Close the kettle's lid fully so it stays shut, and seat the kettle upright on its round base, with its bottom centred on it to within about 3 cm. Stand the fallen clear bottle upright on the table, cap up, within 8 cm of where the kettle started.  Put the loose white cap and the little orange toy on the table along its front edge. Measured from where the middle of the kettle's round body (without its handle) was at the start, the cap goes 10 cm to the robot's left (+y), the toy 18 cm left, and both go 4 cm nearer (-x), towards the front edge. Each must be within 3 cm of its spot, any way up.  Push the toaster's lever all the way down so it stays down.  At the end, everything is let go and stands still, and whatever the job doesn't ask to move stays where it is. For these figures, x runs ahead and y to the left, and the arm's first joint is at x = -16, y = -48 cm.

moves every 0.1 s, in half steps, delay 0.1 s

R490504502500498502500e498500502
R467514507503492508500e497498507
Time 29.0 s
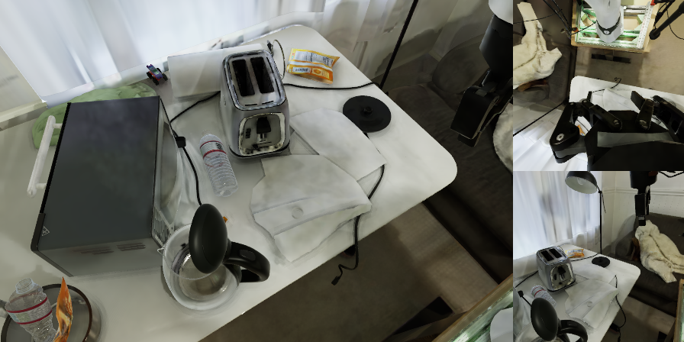C558 R580585323527596497425519436084e647521242

R427528513504484516500e492494515
R387544515508474523500e487492524
R352558510509466531500e480490531
R329564504510462537500e477488538
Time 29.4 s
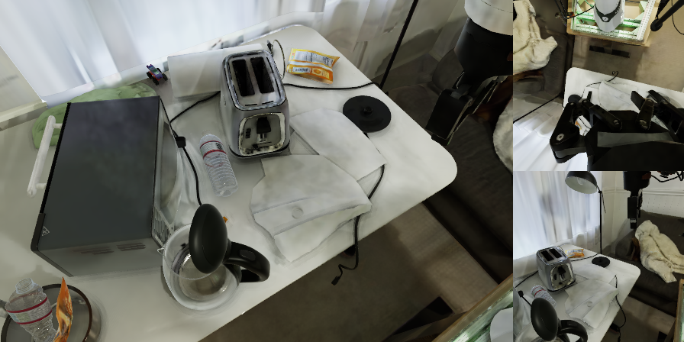C558 R570588326519598503429516432084e646520244

R315564494508460541500e474488540
R315560484508460541500e472490541
R322552476508462541500e470490539
R340544470508466539500e471492535
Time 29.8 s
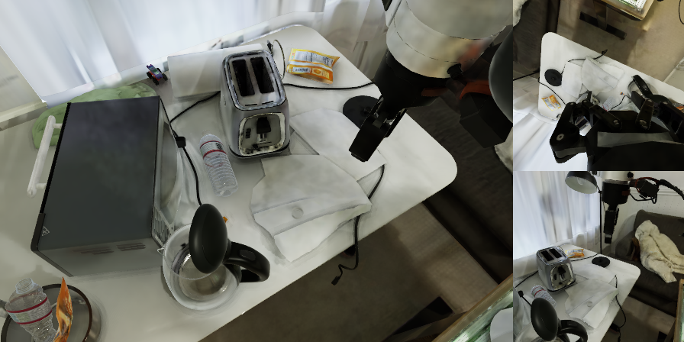C558 R542597326497599511441507420084e642519250

R364534468507472535500e474494528
R395524472505478530500e479496521
R430514478503484522500e486498514
R461508486500490512500e495500507
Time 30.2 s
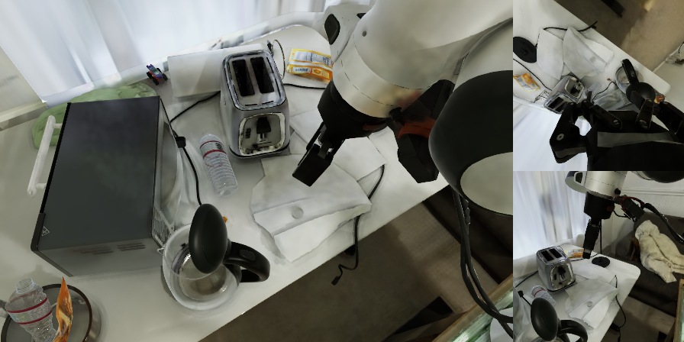C558 R522603322479597514452502413084e638518255

R483502493499494508500
R491500493499496504500
R495498495
R495500495
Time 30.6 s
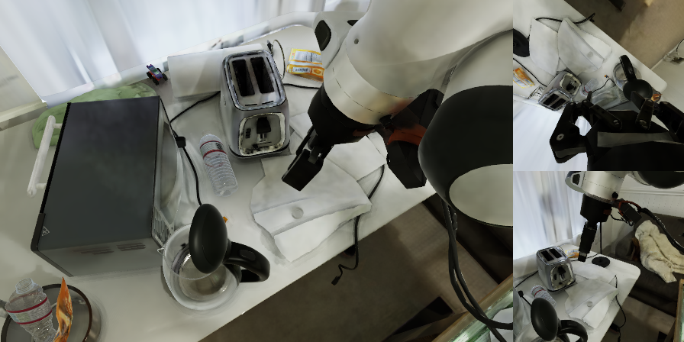C558 R519603321476596514453501412084e637517256

R495500495
R497500494
R499500496
hold
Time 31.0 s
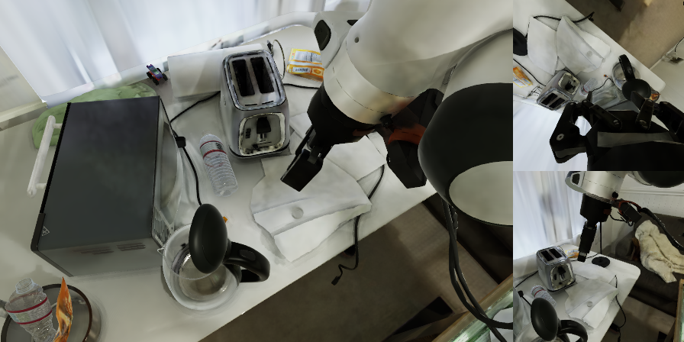C558 R518603321475596513454500411084e637517256

hold
hold
hold
hold
R485516482500492498471
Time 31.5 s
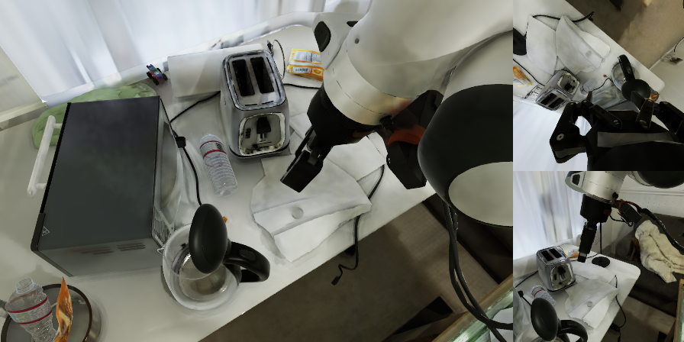C558 R518603321475596513455500411084e637517256

R468534464499484496471
R452550451499478492474
R441560446497476490484
R438564449497474490493
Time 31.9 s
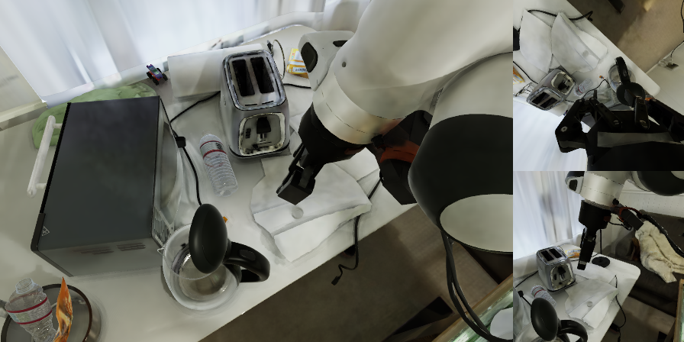C558 R515608315475596511461500408059e635517257

R434562453497472490500
R429558458498472488500
R428556462498472488500
R418552468498474488500
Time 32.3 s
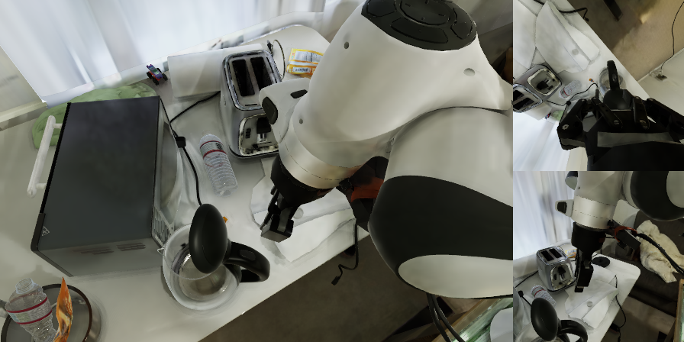C558 R508617305478598505474500403055e628518262

R413550475498474488500
R403546488500482486500
R395542500500490484500
R393538512497496482500
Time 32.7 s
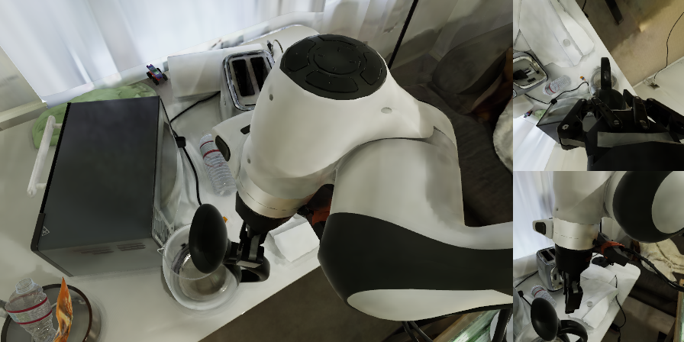C558 R497624299482598502487500401055e618520270

R390536519497502480500
R394542524497504480500
R397550528499504480500
R407560526499504480500
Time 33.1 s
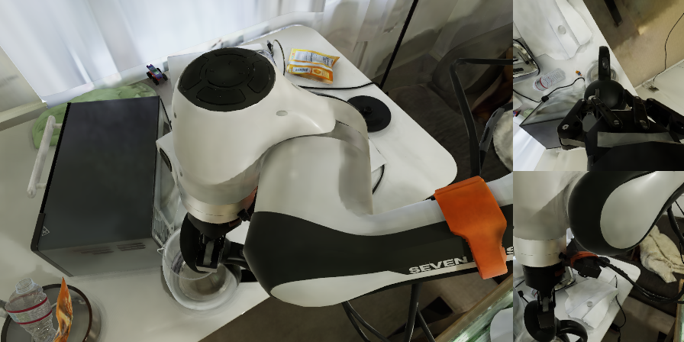C558 R484629299489599500489499401055e604526281

R419566526501506482500
R433564526502506484500
R456546527504506487500
R468538527504506487500
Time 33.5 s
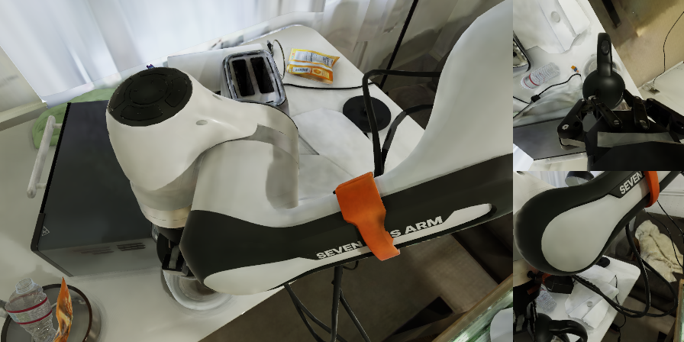C558 R474637299494600498490497401055e592534287

R478532528506506489500
R482534527506506489500
R486536524506506489500
R487538524506506489500
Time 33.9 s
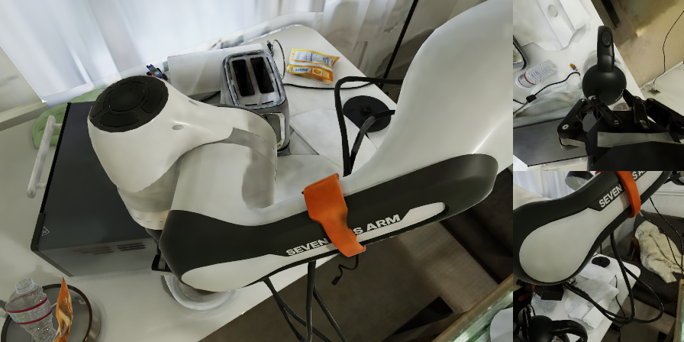C558 R470640299496600497490497401055e588538289

R489534524507506491500
R493536523507506491500
R495536523507506491500
R497534523507506493500
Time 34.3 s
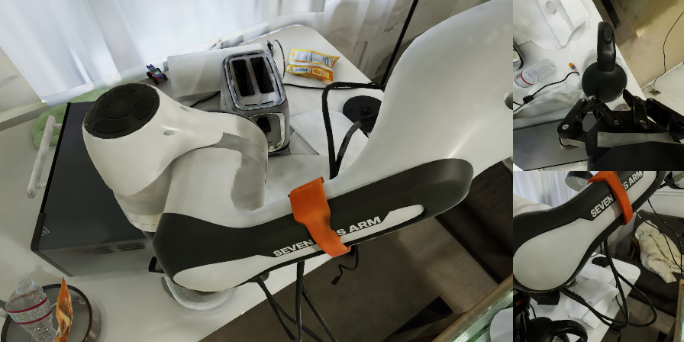C558 R469642299497600497490496401055e585541290

R499530522507506493500
R500524524507506493500
R500520524507506493500
R500520524507506493500
